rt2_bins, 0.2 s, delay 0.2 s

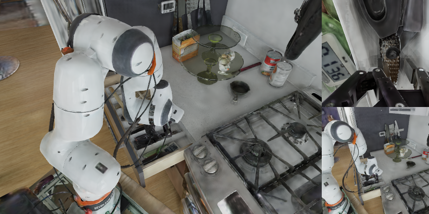R 420 7 -141, 7 -7 -100, 61 79 -2, 35. Camera -89 -359 779, 52 41 -75, 62 -78 0

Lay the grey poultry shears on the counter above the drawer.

0 128 128 128 128 129 128 255
